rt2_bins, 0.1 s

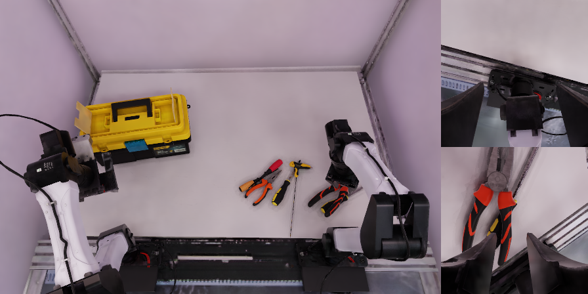R 191 -359 93, 7 -42 -90, -50 -80 33, 39. L 129 357 209, 35 8 -93, 28 -96 2, 88. Camera -172 -7 975, 50 3 -87, 1 -100 -3

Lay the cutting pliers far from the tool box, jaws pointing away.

0 128 128 128 128 128 128 146 128 128 129 128 128 128 1
